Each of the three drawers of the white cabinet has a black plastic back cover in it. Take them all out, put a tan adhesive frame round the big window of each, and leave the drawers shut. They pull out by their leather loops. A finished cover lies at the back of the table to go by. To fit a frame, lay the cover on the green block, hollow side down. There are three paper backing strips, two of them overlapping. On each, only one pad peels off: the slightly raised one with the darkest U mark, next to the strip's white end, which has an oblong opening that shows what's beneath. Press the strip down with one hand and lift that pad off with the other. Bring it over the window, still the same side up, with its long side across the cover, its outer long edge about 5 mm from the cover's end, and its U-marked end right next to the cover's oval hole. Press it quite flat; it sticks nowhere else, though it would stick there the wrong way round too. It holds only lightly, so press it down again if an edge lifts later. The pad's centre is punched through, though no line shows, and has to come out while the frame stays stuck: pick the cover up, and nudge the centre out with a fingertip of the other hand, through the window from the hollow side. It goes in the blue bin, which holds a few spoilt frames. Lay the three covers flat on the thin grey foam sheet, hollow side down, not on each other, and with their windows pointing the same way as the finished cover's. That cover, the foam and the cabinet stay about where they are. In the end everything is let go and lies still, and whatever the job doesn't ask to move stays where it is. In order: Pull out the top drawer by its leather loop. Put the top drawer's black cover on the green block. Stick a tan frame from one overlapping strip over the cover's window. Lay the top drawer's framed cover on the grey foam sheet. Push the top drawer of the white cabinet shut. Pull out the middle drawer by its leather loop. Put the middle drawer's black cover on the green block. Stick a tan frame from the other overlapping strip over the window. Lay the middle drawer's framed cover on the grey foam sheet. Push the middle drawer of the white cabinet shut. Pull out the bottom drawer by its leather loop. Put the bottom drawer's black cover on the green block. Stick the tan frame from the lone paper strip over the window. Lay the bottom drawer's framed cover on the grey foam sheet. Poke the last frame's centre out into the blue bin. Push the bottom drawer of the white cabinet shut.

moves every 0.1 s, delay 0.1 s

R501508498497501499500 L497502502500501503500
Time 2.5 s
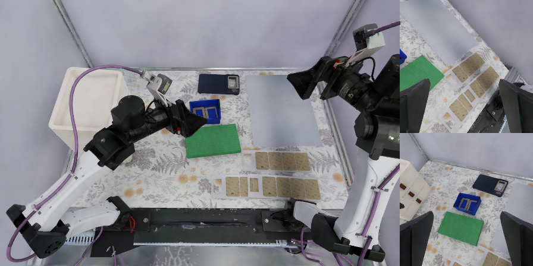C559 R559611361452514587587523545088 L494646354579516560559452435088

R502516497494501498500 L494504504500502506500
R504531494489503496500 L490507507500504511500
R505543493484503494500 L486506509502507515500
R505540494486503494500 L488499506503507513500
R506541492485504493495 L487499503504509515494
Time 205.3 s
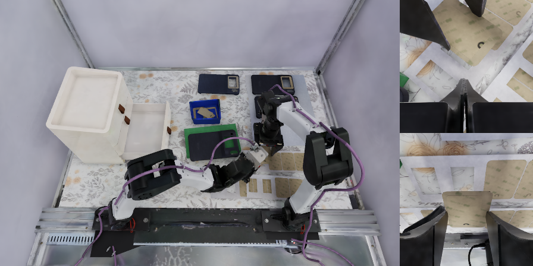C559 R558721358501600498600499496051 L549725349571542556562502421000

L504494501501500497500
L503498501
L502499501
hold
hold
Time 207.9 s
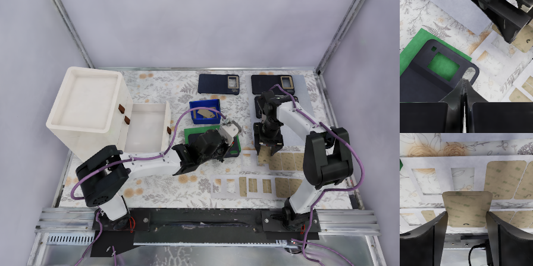C559 R558721358501600498600499495051 L523707361568546557564501423000

L483489520496505506500
R497496501 L484488519496505506500
R493493503 L482491520496506507500
R490489505 L477490528495505508500
R484484505 L472489536495504508500
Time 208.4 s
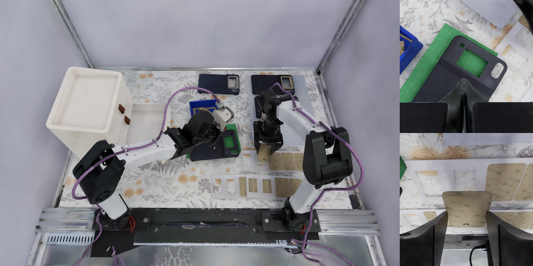C559 R558720361500600500600500495051 L515704372565553554563501422000

R479480503 L472494535494504509500
R477477503497499499500 L473503530492506511500
R472480504497498499500 L473507528491506511500
R469484505496497499500 L473507528490506511500
R466488506496495499500 L472505529490506511500
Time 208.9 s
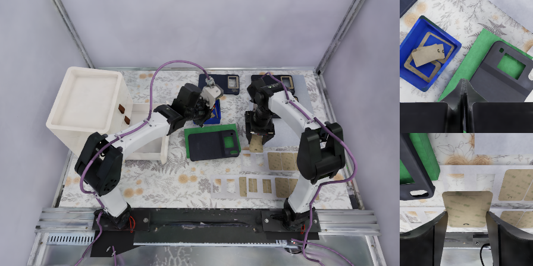C559 R548712367499600504600501497051 L504698389561559553563503423000

R464494507496494498500 L473504529490506510500
R465497507497493498500 L472504528490506510500
R464500508498492498500 L471505526490505510500
R470503506498492498500 L471505525489505510500
R477505504499493498500 L472506523489505509500
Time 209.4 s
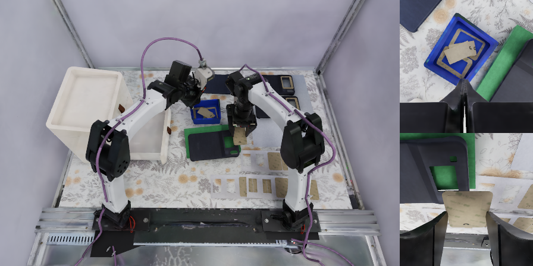C559 R532710374498600504600502507051 L494695405556567549562505422000

R484506502498495498500 L475507518489505509500
R489505501499496498500 L478509511490505508500
R494503500499497498500 L486511501491505506500
R498505497499498498500 L489510498491505504500
R501507496499498498500 L490509499492504503500
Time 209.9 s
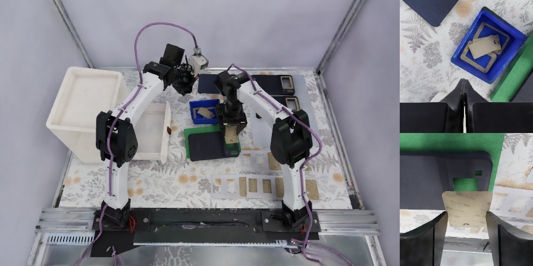C559 R525713376498600503599501512051 L486694414550574544560506421000

R501509496 L490506504493503503500
R501511496 L489507504493502503500
R502513496499498498500 L490508502493502502500
R502514495498498497500 L491508500493503502500
R502514495498498497500 L492508500493503502500
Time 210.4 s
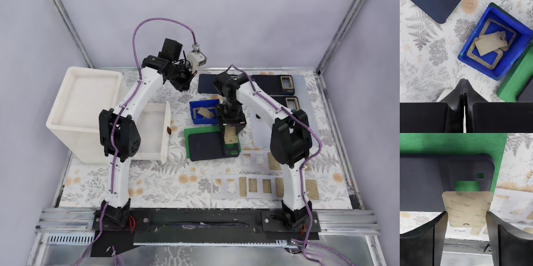C559 R525714377498600504599502512051 L483693418549576543560507420000

R502514495498498497500 L492507501493503502500
R502513495499498498500 L494508499493502501500
R503510495499499498500 L495510495493502501500
R503508495 L496510493494502500500
R503506495 L498509493494502500500
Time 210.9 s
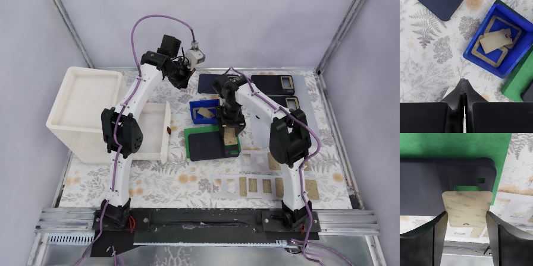C559 R524716377498600503599502512051 L482693420548578541559506420000

R503505495 L498508494495502500500
R503505494499499498500 L498508494495502500500
R503503495 L499507496496502500500
R502501497 L499505498497501500500
L500502499
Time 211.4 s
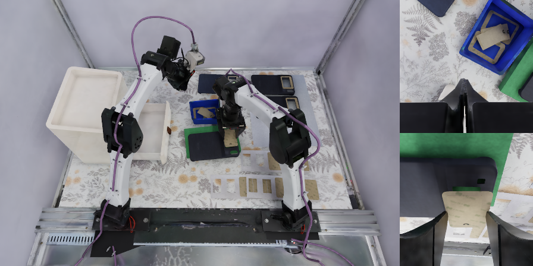C559 R525718375499600502599501513051 L481694419548579538558504419000

R501497501
R501497501 L501498500
R500497501 L501498501
R500497501 L500498501
R500497500 L500498501
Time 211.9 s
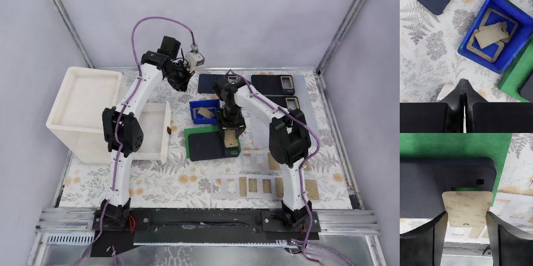C559 R525719375500600502599500513051 L481695418548580536558502419000

R500497500 L500498501
R500497500 L500498501
R500497500 L500498501
R500497500 L500498501
R500498500 L500498501
L500498501
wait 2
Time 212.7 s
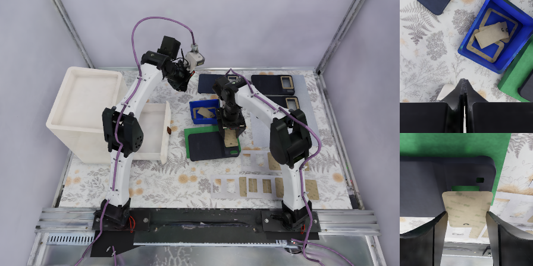C559 R525718375500600503599500513051 L481695418548580537558502419000

hold
R501505499
R501509498
R501513498
R500512499500501500500
R499508502
R498507503
R499509502
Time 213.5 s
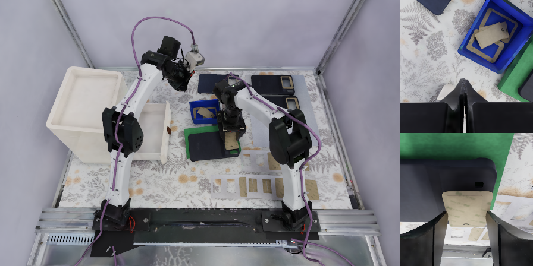C559 R526722374500600502599500513051 L481695418548580537558502419000

R499508501
R499509501
R500510499
R500509498
R500507498
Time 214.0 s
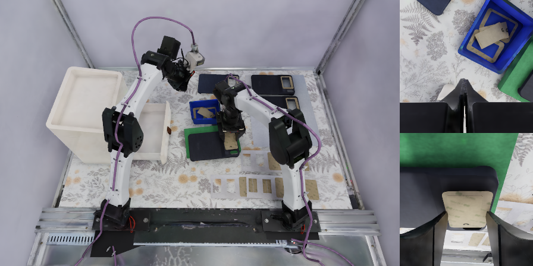C559 R525724375500600504599500513051 L481695418548580537558502419000

R500505499
R500504499
R500504499
R500504499
R500504499
R500504499
R500504499
R500503499
R500503499
R500503499
R500503499
R500503499
R500503499
R500503499
R500502499
hold
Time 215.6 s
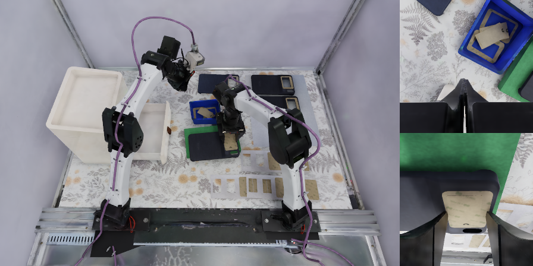C559 R525725375500600503599500512051 L481695419548580537558503419000

hold
R500501499499500500514
R501501499499500500512
R501501499499500499510
R504501499
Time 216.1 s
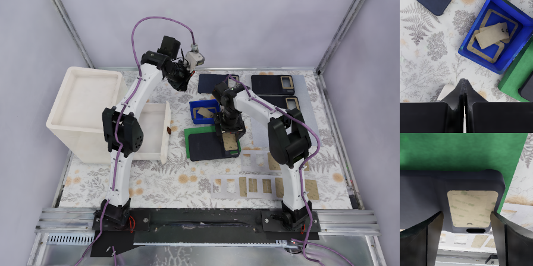C559 R524725375498600503599502512062 L481695419548580537558503419000

R503501499
R504501500
R503496501
R503490502
R503484502
R503479503
R502479503
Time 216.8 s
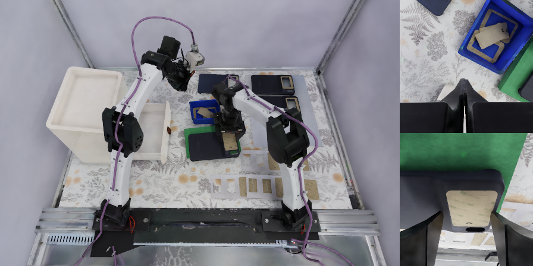C559 R525724374500600500599500512063 L481695419548580537558503419000

R500480506504499501500
R499484506504499502500
R499486506504499502500
R498486507504499502500
R498486507505499502500
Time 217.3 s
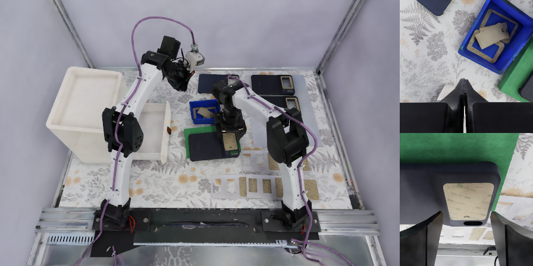C559 R525723374502600499599498512063 L481695419548580537558503419000

R498487507505499502477
R499490505504499502477
R499491504503500502483
R499491504503500502500
R499491503503500502500
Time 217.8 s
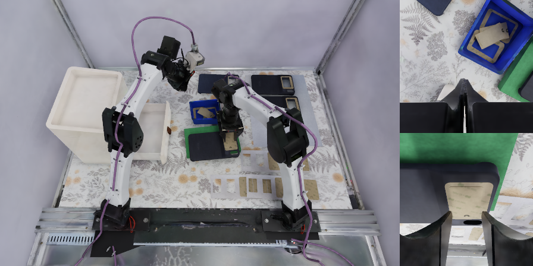C559 R525721375501600501599498513040 L481695419548580537558503419000

R500494502
R500497501
R501507500
R500516499
R500523499
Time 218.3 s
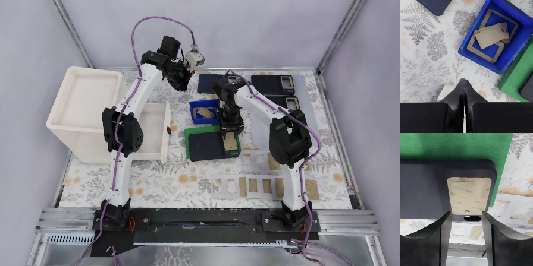C559 R525719376500600504599500513040 L481695419548580537558503419000

R500529498
R501525498
R500519499
R499515500
R500514498
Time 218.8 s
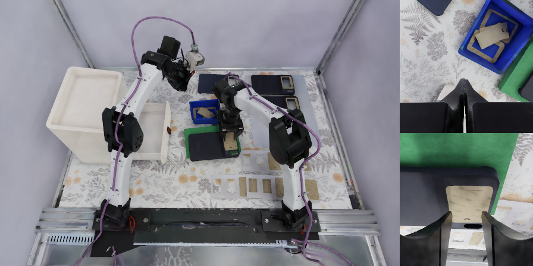C559 R525722376499600504599500513040 L481695419548580537558503419000

R501514497
R501513496497500499500
R501511497
R500508498
R500496498
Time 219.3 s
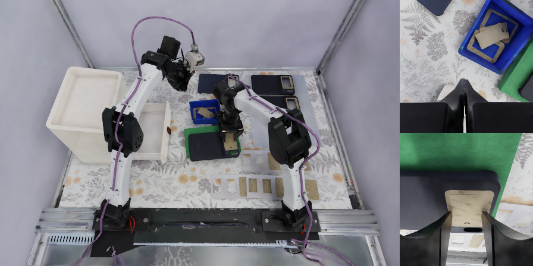C559 R525724376499600504599500513040 L481695419548580537558503419000

R500484498
R500471498
R500459499
R500464499
R502475496
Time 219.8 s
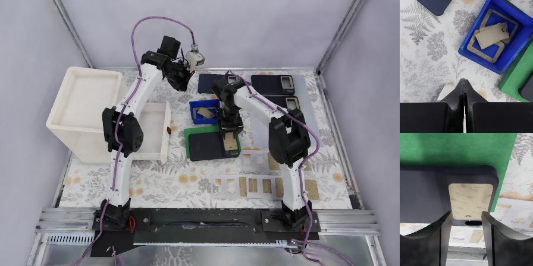C559 R524719377499600505599500513040 L481695419548580537558503419000

R504487493
R503491493
R502491496
R500492498
R499493500
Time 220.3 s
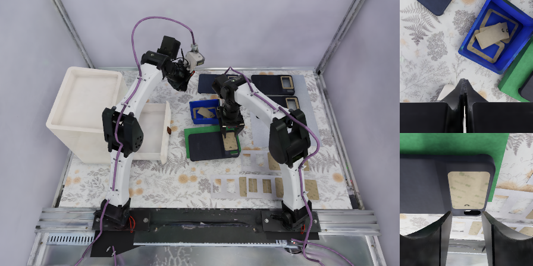C559 R525715376500600502599499513040 L481695419548580537558503419000

R499495501
R499497500
R499498500
R499498501
R499498501
R499498501
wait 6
R499499498502498499500
R498499496504496497500
R496499491507491494500
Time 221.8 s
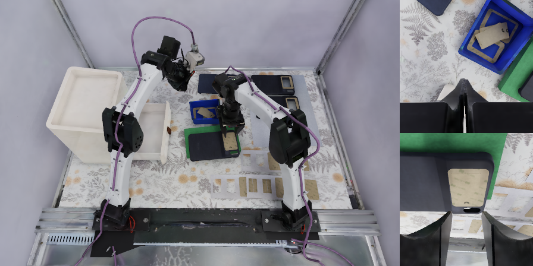C559 R525714376500600502599499513040 L481695419548580537558503419000

R495500488510487492500
R493503484512482489500
R492505485514480487500
R494506488516480486500
R495507491517480485500
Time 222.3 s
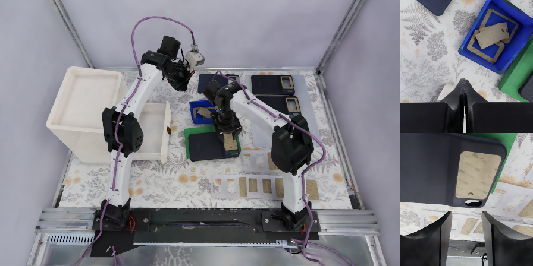C559 R522713369506599513595490530040 L481695419548580537558503419000

R495506492517480485500
R495505493518480485500
R495504493518480486500
R495503493519480486500
R495502494519480486500
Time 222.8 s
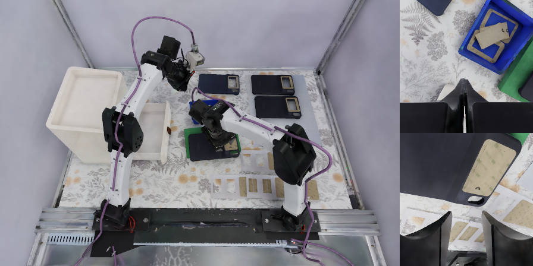C559 R519714362515593533579469552040 L481695419548580537558503419000

R494502495520480486500
R494502494520480486500
R494501494520481486500
R493500494520481486500
R492499495520481487500
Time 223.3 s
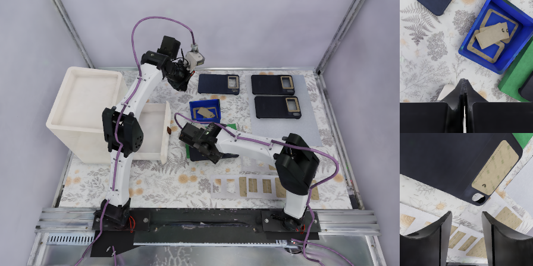C559 R516714357516584551560451563040 L481695419548580537558503419000

R493499494520481487500
R493499493521481487500
R493499494521481487500
R492499494521480487500
R492503496521481487500
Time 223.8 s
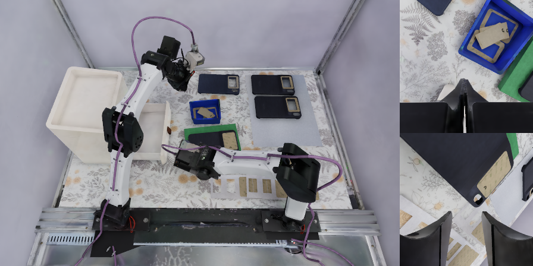C559 R512715351510571570531431565040 L481695419548580537558503419000

R493506496521481488500
R494510500520482490500
R496512502519484492500
R495511505517487494500
R494505505515491497500
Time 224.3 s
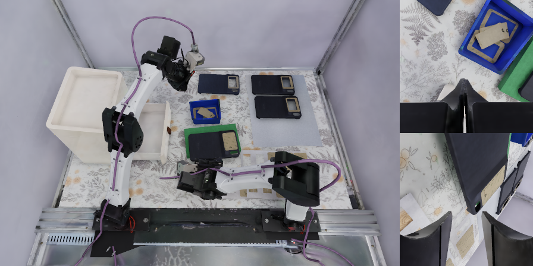C559 R511721348502560580507420560040 L481695419548580537558503419000

R493504505513493498500
R496505503512495498500
R500509502510495497500
R502511501510495496500
R502513501509495496500
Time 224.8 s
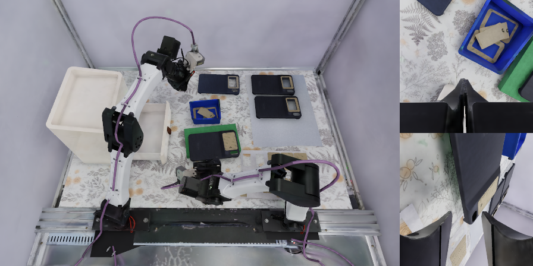C559 R509722349495553585501415553040 L481695419548580537558503419000

R502512501509496496500
R501509500507498497500
R502507500506500497500
R503505500506501498500
R504505499506501498500
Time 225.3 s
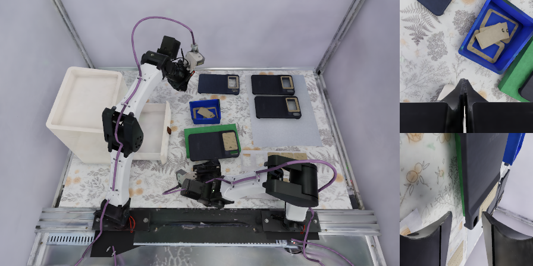C559 R508724350492550586497413550040 L481695419548580537558503419000

R505505499505501498500
R505505499505501498500
R506506499504501497500
R505504500503501498500
R503501500
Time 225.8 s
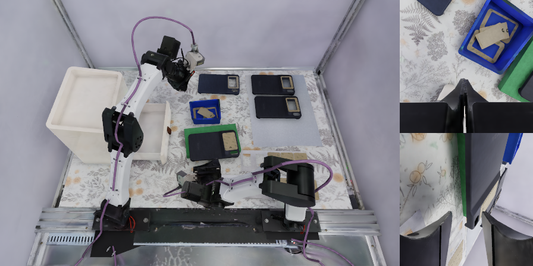C559 R509726349493547588495412547040 L481695419548580537558503419000

hold
hold
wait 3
R499501505
R499502509
R498503515
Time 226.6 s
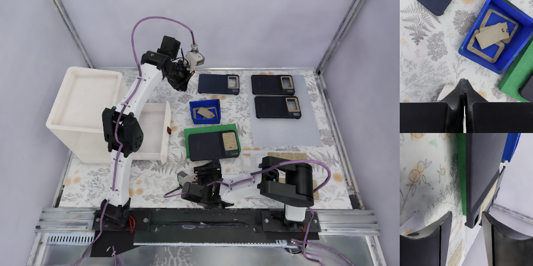C559 R509725350493545589495411545040 L481695419548580537558503419000

R498505517
R499506515
R498508514498500500500
R496509512
R496509512497500500500
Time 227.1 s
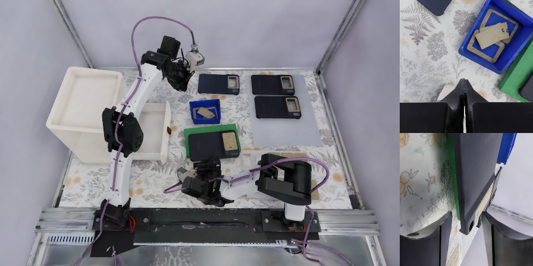C559 R509725354494543590495410543040 L481695419548580537558503419000

R496508510497500501500
R495507510497499501500
R493506511497499502500
R493506512497499502500
R494506511497499502500
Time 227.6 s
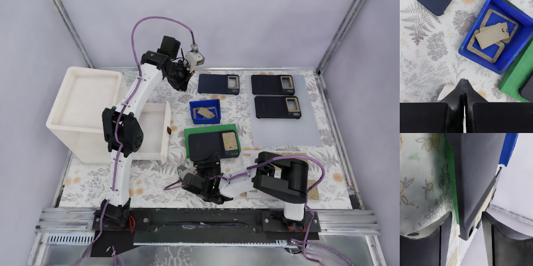C559 R510727357496543590494410543040 L481695419548580537558503419000

R493505508497499503500
R492503506497499503500
R493503504497499503500
R493504504497499502500
R493504504497499502500
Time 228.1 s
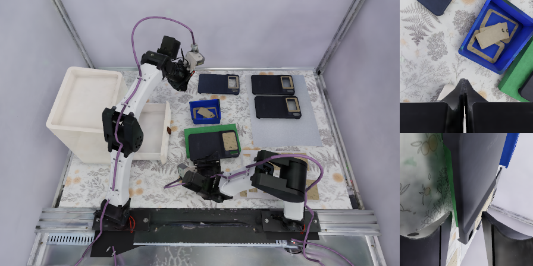C559 R510727358496543590494410543040 L481695419548580537558503419000

R493504504497499503500
R494502504497499503461
R494500503498499503461
R495498502499500502475
R496501500498499501484
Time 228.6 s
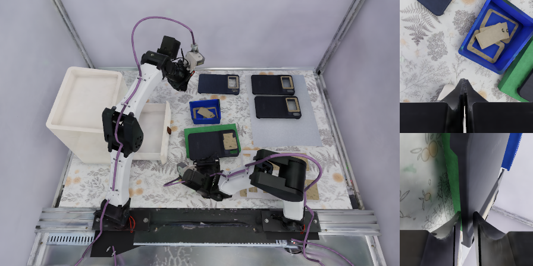C559 R509728359495545589495411545017 L481695419548580537558503419000

R497501499498499501484
R499503498498499500484
R500503498
R500502498
R500502499
R500502498
R500502498
R500502499
R500502499
R500502499
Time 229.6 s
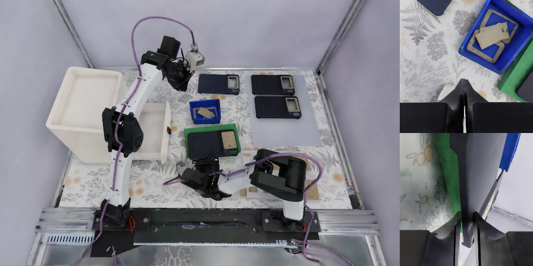C559 R508727360495545589496411545017 L481695419548580537558503419000

R500502499
R500502499
R500502499
R500502499
R500502499
R500492499
R500482499
R500468499
R501455499
R502456501503501501490
R504451502505503506486
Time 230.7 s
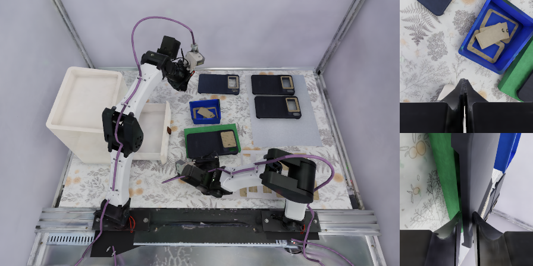C559 R507720359491551586495414551014 L481695419548580537558503419000

R507449503505505510488
R507456504506506509489
R507452505506507516490
R509452507505509521491
R512451508504510525492
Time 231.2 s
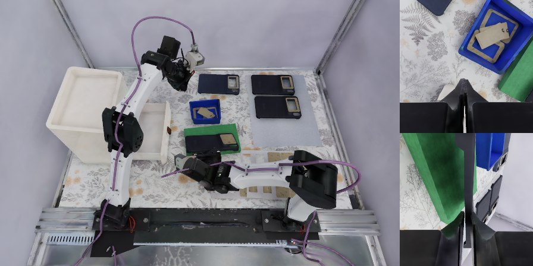C559 R507710357485553584503416554010 L481695419548580537558503419000

R513446509505511529492
R512447510505512530492
R511450510505512531492
R511456512504512530492
R511458513504512531492
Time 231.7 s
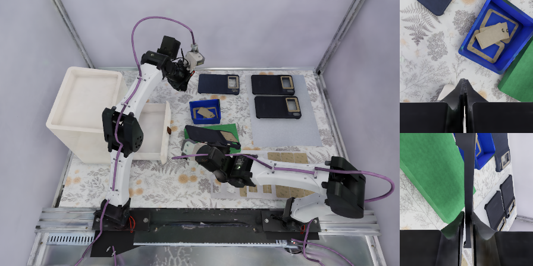C559 R509696358472550582536426557010 L481695419548580537558503419000

R511461515504512531492
R511464516504512532492
R511468518503512532492
R510472519503512533492
R510474521502511533492
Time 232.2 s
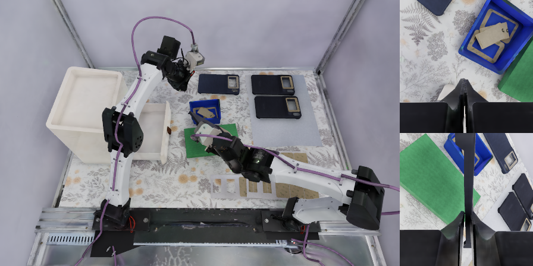C559 R513687360463545581561446558010 L481695419548579537558503419000

R508475523502511534492
R507474527501510534492
R506474530500509534492
R505474532498508534492
R504475534497506534492
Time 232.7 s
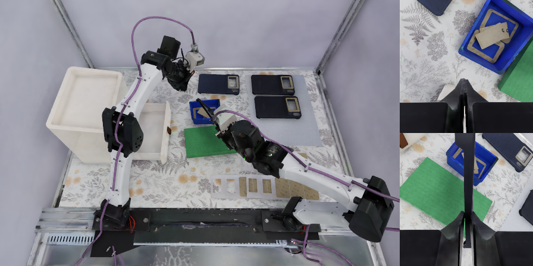C559 R516685366456541580578473557010 L481695419548579537558503419000

R503476535496505533492
R501476537496504532492
R499478540495502531492
R497477542495501531492
R497472545496501532492
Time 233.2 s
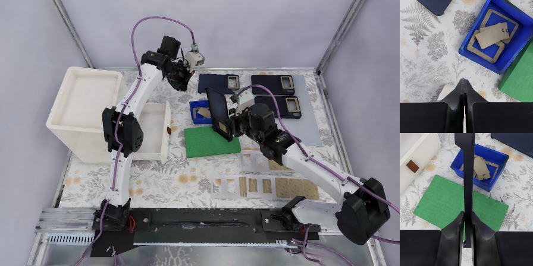C559 R519688377446541573583515553010 L481695419548579537558503419000

R495467546498501532492
R495467547499501532492
R495469547499501531492
R496474548499501530492
R497476548499501529492
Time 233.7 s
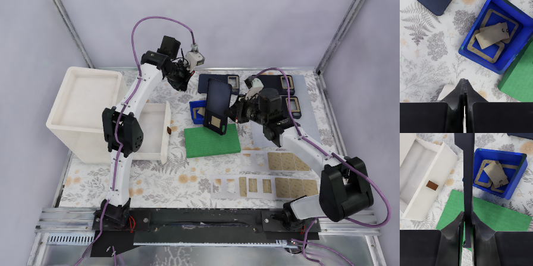C559 R519689388434536566574549547010 L481695419548579537558503419000

R497478549500502529492
R498480550500502529492
R498482550500503529492
R499483551500503528492
R500484550501503528492 L505503496499502500500
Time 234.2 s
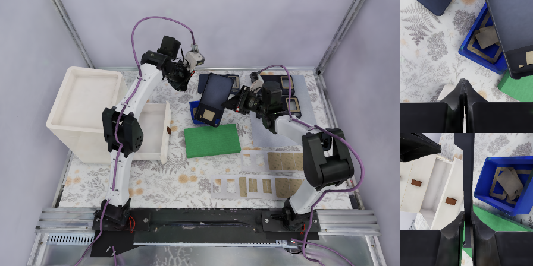C559 R518695401424527559553578533010 L481695419548579537558503419000

R501485550501503528492 L509505492499504500500
R502490541505504522492 L515508486498507501500
R503493531508505516492 L519511482497509502500
R504492523511505510492 L521512481496510502500
R504488520513506507492 L521512481496510501500
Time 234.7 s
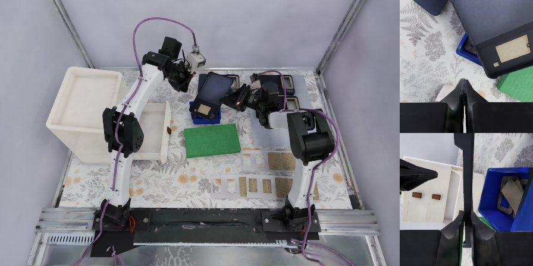C559 R517703412418516555531593519010 L483695417548580535556503417000

R505485519514507504492 L517513482495509501500
R506483519514508503492 L514514483495508501500
R507481518513508502492 L512515483494507501500
R507482518513508501492 L513516483494507501500
R508484517512508501492 L513517482494508501500
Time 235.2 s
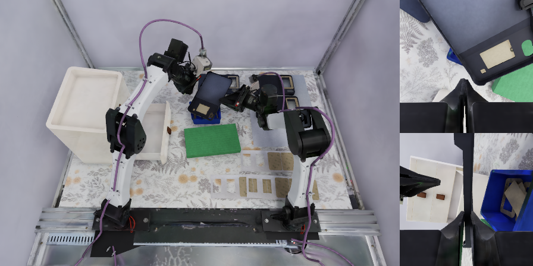C559 R516704412417512554526594520010 L487696415550580533550504414000

R508485517512508500492 L513517482493508501500
R507486517511508500492 L512518482493507501500
R506488515509507500492 L510516484494506501500
R505490512508506500492 L509515487494505501500
R503493508506504500492 L507515488494504501500
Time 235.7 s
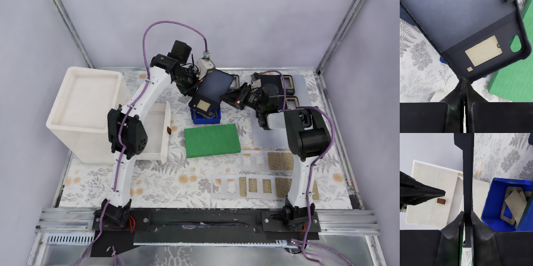C559 R517701415418507557526593525010 L490697412550581530547503412000

R502497504503502500492 L506514489494504501500
L506514490495504500500
L506514491495504500500
L506513492495503500500
L504512494496502501500
